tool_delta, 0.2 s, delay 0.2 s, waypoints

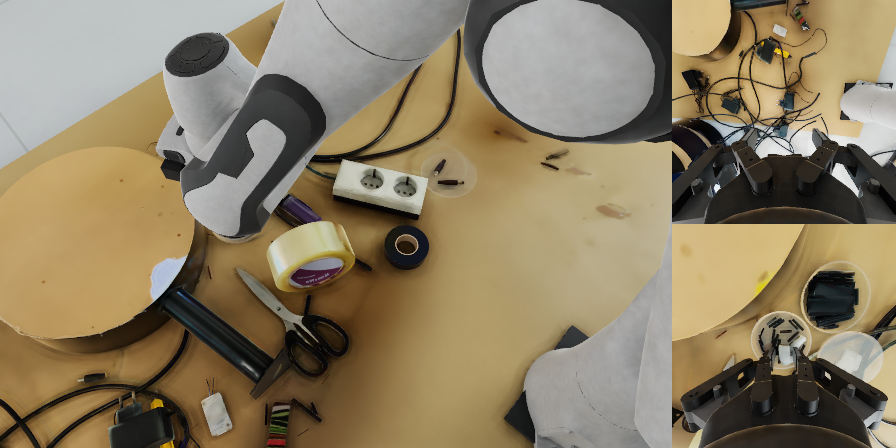R -142 723 409, 1 100 0, 27 0 96, 28. L -346 438 -116, 0 100 0, 74 0 -67, 85. Camera 750, -1 88 47, 100 1 0

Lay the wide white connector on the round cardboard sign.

R499500497500500500472
